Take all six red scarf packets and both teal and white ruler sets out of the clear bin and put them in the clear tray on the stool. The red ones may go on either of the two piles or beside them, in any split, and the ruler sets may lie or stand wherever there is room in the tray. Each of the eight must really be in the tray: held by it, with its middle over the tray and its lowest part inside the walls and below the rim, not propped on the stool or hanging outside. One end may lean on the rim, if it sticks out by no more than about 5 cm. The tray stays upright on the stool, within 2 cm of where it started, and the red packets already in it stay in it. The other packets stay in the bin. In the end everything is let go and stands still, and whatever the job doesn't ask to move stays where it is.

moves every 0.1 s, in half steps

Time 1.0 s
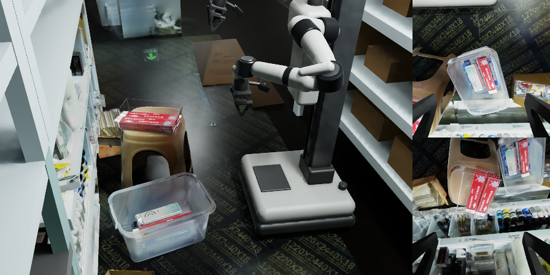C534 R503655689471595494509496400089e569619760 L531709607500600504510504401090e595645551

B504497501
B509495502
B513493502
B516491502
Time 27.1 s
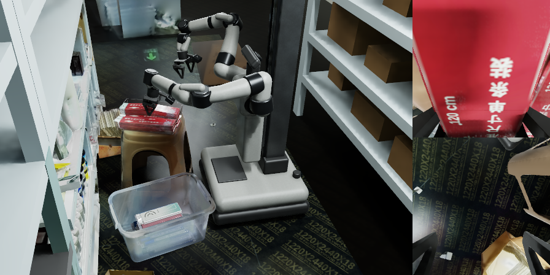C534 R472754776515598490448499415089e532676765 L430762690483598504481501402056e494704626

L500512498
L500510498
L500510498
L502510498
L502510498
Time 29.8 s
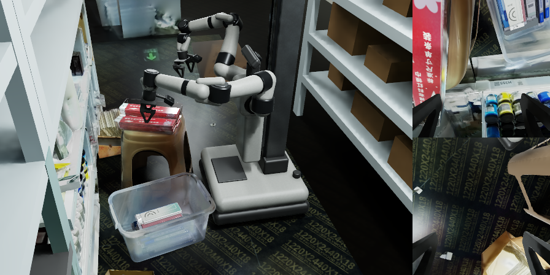C534 R472754776515598490448499415089e532676765 L432743646483599500505501400080e511689606

L513538370500478500500
L516562375500476498500
L519592396500480498500e530544436
L518608414500482500500e525554441
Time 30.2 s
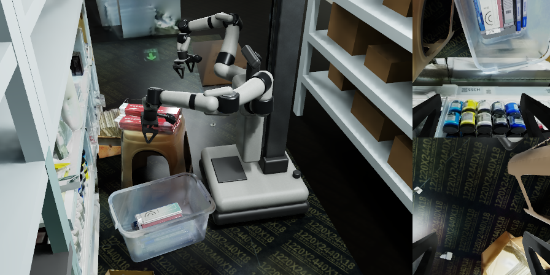C534 R472754776515598490448499415089e532676765 L435756620483598496521500402080e519694594

L518626444502486498500
L517632464502490498500
L517638487501492496500
L517640497501492496500
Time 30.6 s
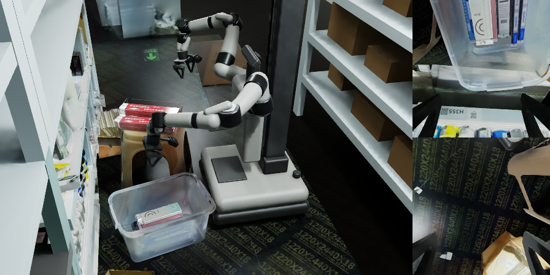C534 R472754776515598490448499415089e532676765 L437779613483598495528500404080e520703587

L516638503502494498500e491574480
L517638505502494498500e491580484
L517642507502492498500
L516638503502492498500
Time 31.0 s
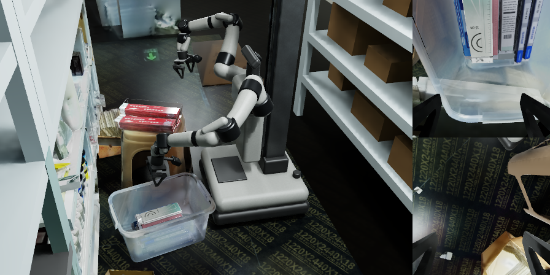C534 R472754776515598490448499415089e532676765 L440809613483598494534500406080e518719585

L517640509502494498500
L517642509500494498500
L517640509500494498500
L517636509502494498500e490596521
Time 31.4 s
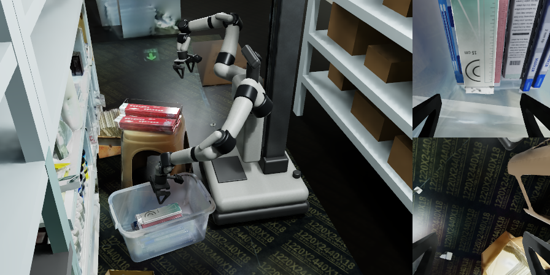C534 R472754776515598490448499415089e532676765 L442836613484598493538500407080e515735587

L514606511502496498500e497580518
L510580510502494498500
L503538509
L491506504
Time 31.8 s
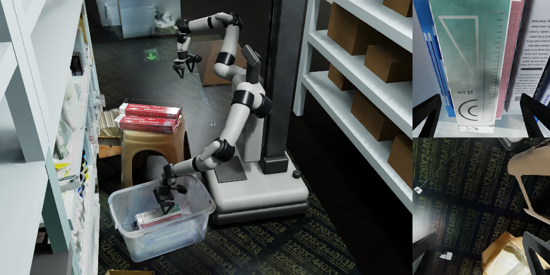C534 R472754776515598490448499415089e532676765 L446851614486599493540499409080e514746590

L491494503
L492496501
L494496501
L494498501
L496498501
L496498501
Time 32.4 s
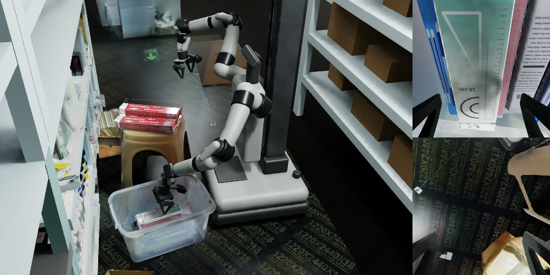C534 R472754776515598490448499415089e532676765 L445850614485599493541500409080e514746590

hold
hold
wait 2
L496516501
L493530505502502500500
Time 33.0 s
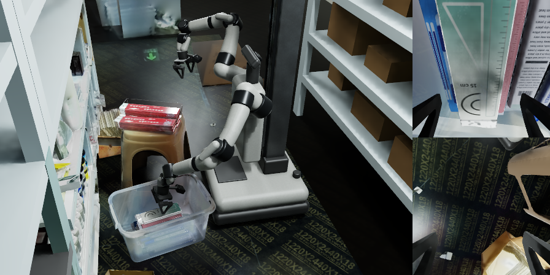C534 R472754776515598490448499415089e532676765 L442850614483598493541500409080e513746591

L497536508
L510542510
L513540508
L511536504
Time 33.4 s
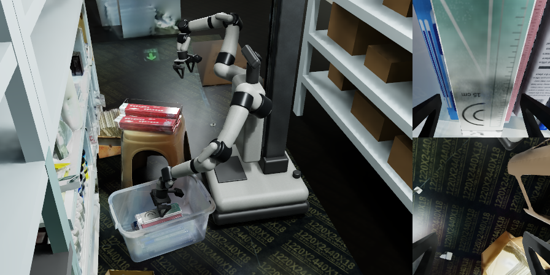C534 R472754776515598490448499415089e532676765 L441856614483598494540501409080e512750594

L511534504
L511534504
L511524506
L511514506
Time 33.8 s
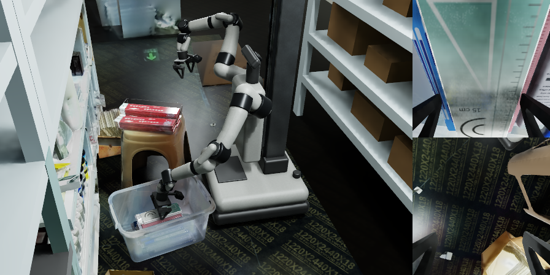C534 R472754776515598490448499415089e532676765 L441860615483598494540501409080e511752596

L509508504500500498494
L510508502500500498494
L508506499500500498488
L506504501500500498488
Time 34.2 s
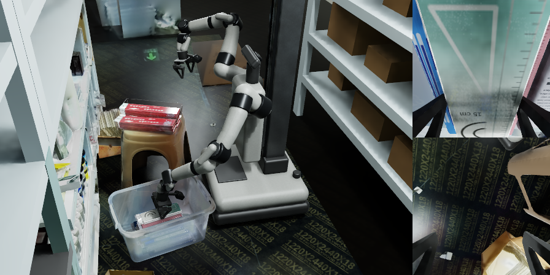C534 R472754776515598490448499415089e532676765 L442861615483598494540501409070e511753596

L504504501500500498488
L502502500500500500491
L502502498500500500493
L500502498500500500494
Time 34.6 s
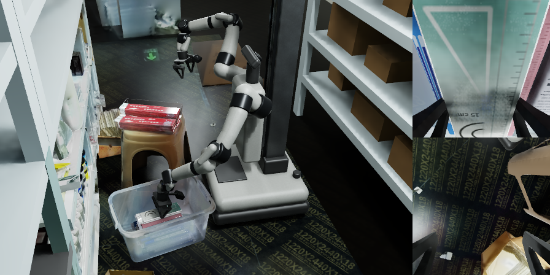C534 R472754776515598490448499415089e532676765 L442861615484598494540501408061e511753596

L500502498500500500494
L500472500500500500504
L500444500
L496420491
L485406483
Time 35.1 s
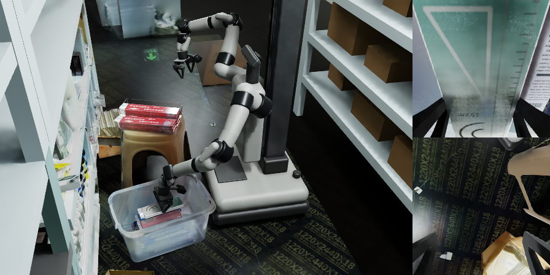C534 R472754776515598490448499415089e532676765 L444851617485599496540503408061e514746591

L487384483
L494370487
L488358486e529426463
L487356483e528430468
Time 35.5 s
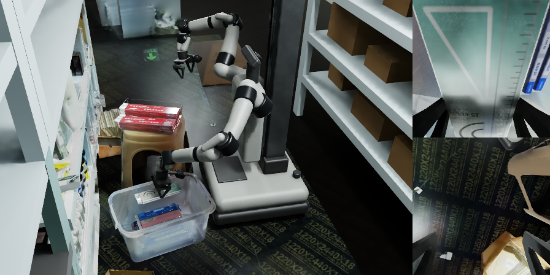C534 R472754776515598490448499415089e532676765 L443829617485599496540502408061e517734585

L488358488498510502500
L485358491498520502500
L477352494497520504500
L476350496497520506500
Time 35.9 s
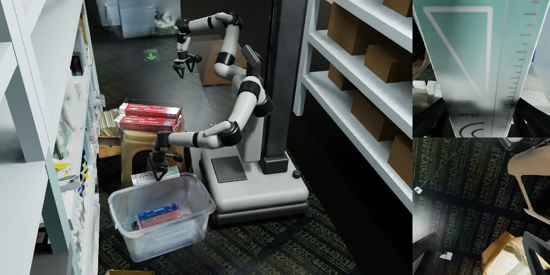C534 R472754776515598490448499415089e532676765 L442802616486599498530502405061e520720582

L478352498497520504500
L480354496497518504500
L478354498497518506500e494454513
L480356511497522504500e486456520
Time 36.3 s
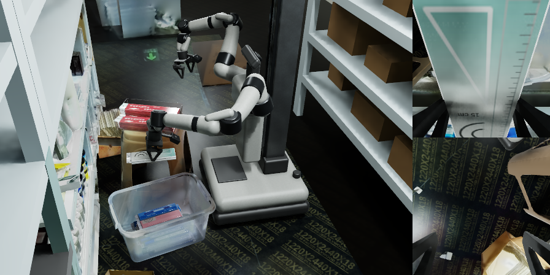C534 R472754776515598490448499415089e532676765 L439771616484599500514502401061e520707585

L479368535498524502500
L478374557497526504500
L475396595499526504500
L475420617499520504500
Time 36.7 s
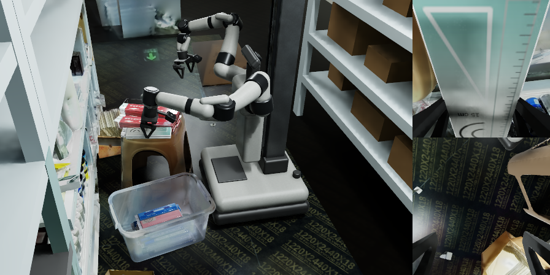C534 R472754776515598490448499415089e532676765 L434749628484599502498502400061e513699594

L480462635498518502500
L481484639498518502500
L483496639500516500500
L483498637500514500500
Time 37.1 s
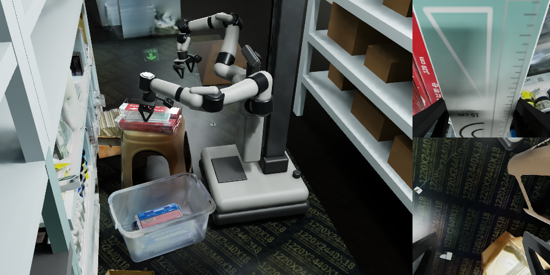C534 R472754776515598490448499415089e532676765 L431746655484599504486502401061e504697607

L486502613498512502500e468490576
L489506592499510504500e478490565
L493520552
L494536521
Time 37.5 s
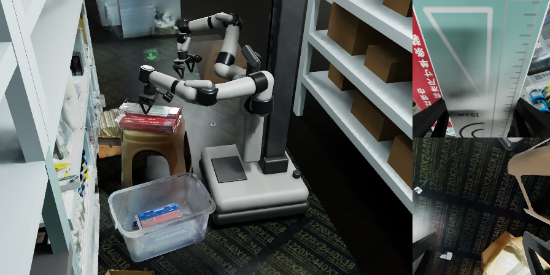C534 R472754776515598490448499415089e532676765 L429749671483598505480501402061e499697618

L497528504
L500516500
hold
L496498499
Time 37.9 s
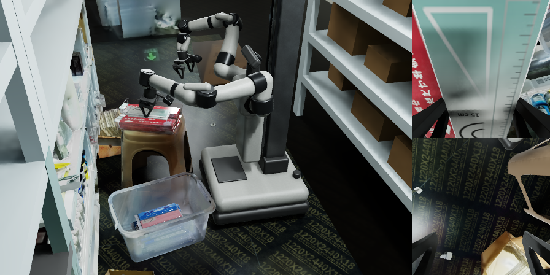C534 R472754776515598490448499415089e532676765 L430752671484599505480501402061e498699617

L496498499
L498496500
L498496502
hold
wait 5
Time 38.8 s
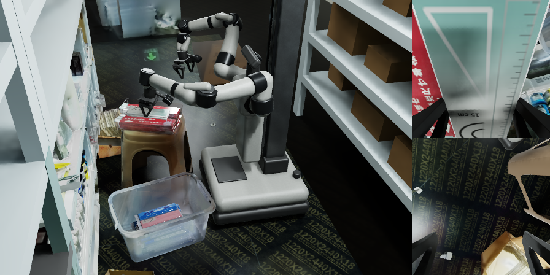C534 R472754776515598490448499415089e532676765 L429752671483599505481501402061e498699617

L500504500
L500508502
L498512502
L500516502498500498500
L500516502
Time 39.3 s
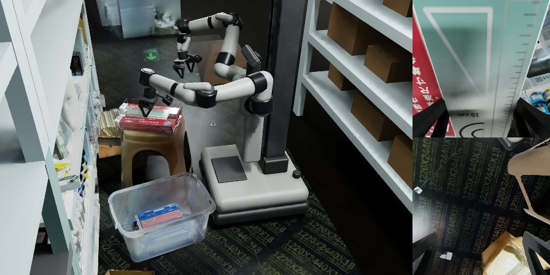C534 R472754776515598490448499415089e532676765 L429752671483598504481501402061e498699617

L502518502
L500520498
L500520498
L502520498
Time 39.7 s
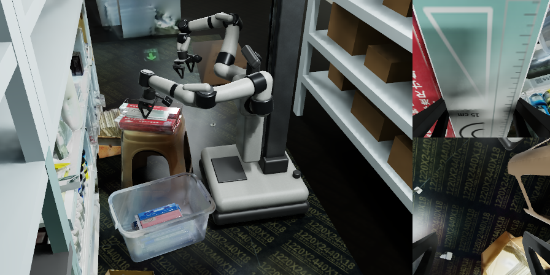C534 R472754776515598490448499415089e532676765 L428754671483598504481500402061e498700617

L504520501
L502520500
L502520498
L502520498
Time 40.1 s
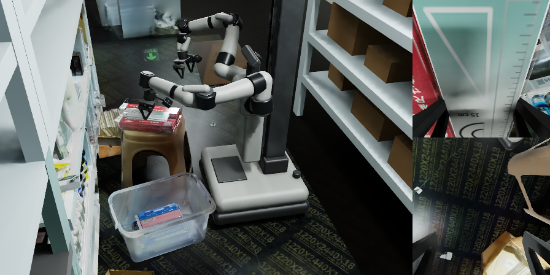C534 R472754776515598490448499415089e532676765 L428756671483598504481501402061e498701617

L504518501
L502520498
L504520499
L502522498
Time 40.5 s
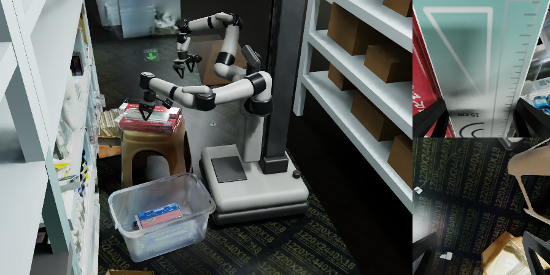C534 R472754776515598490448499415089e532676765 L428757672483598504481501402061e497702617

L502522498
L503522496
L504520499
L504520499
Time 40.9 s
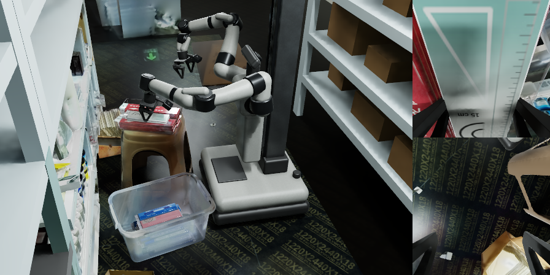C534 R472754776515598490448499415089e532676765 L428759672483598504481501402061e497703616

L503522496
L503522494
L505522497
L505520495
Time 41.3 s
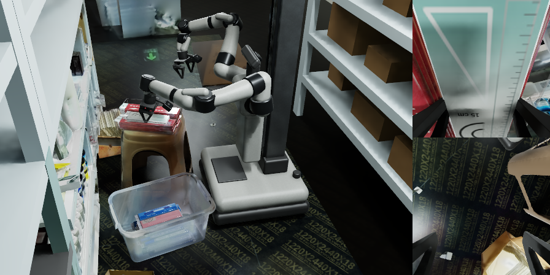C534 R472754776515598490448499415089e532676765 L428760672482598504481501402061e497704616

L500500500500500500500
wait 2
L502506498
L502502498
L501496496
L500496498500500500514
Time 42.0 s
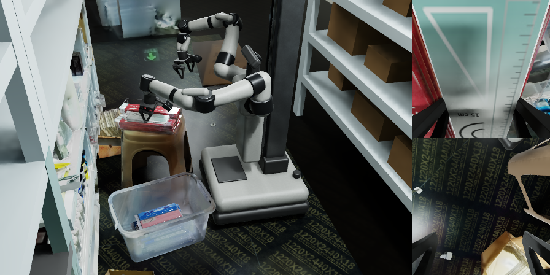C534 R472754776515598490448499415089e532676765 L428760672483598505481502402062e497704616

L500498498500500500507
hold
hold
hold
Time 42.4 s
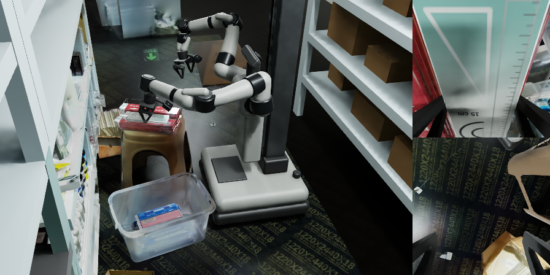C534 R472754776515598490448499415089e532676765 L428760672483598505482502402067e497703616

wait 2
L500472500
L500444500
L502426498
L512428502
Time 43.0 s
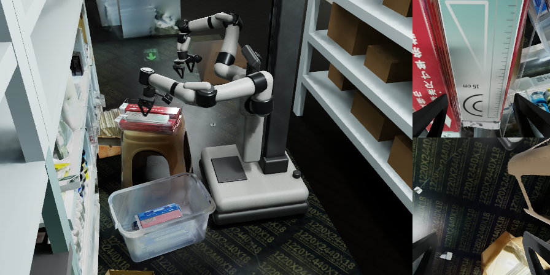C534 R472754776515598490448499415089e532676765 L429751672483598506482503402067e498698617

L535422498498502502513
L550414493496500501513
L545426488496498501513
L534442490498498502506
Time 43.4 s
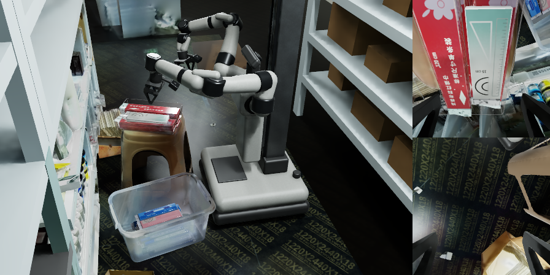C534 R472754776515598490448499415089e532676765 L438732673482598506480502402083e506686617

L518476491e525468507
L504498491e513484508
L498504498
L502504502
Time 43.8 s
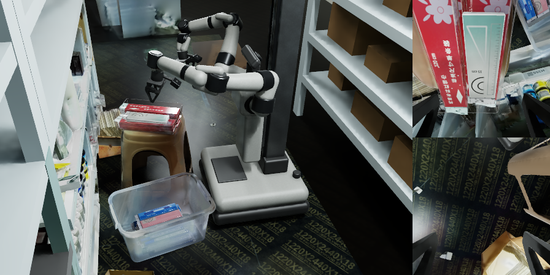C534 R472754776515598490448499415089e532676765 L439731671483598505482502402085e509683617

L502504502
L502504502
L502504502
hold
hold
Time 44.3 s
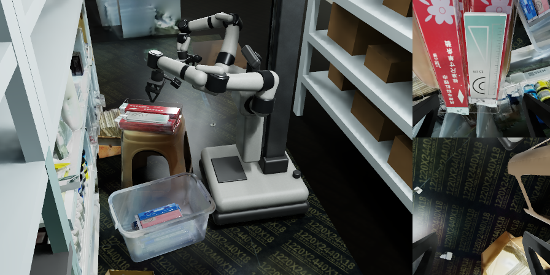C534 R472754776515598490448499415089e532676765 L439731671483598505482502402085e509683618

hold
hold
hold
hold
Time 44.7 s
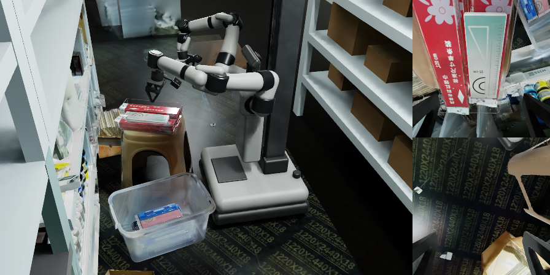C534 R472754776515598490448499415089e532676765 L439731671483598505482502402085e509683618

hold
hold
hold
hold
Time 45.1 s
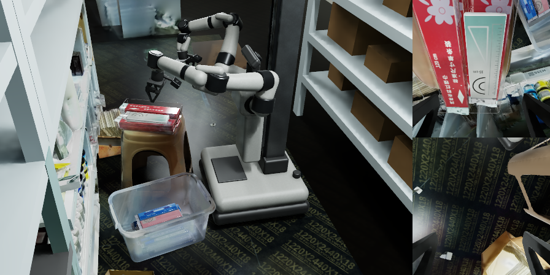C534 R472754776515598490448499415089e532676765 L439731671483598505482502402085e509683618

hold
hold
hold
hold
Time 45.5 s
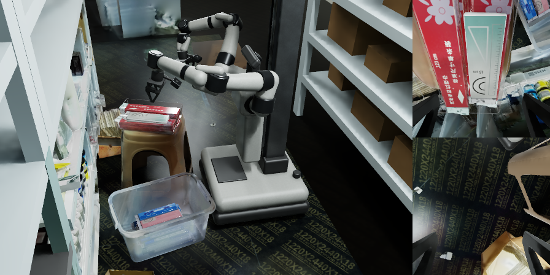C534 R472754776515598490448499415089e532676765 L439731671483598505482502402085e509683618

done
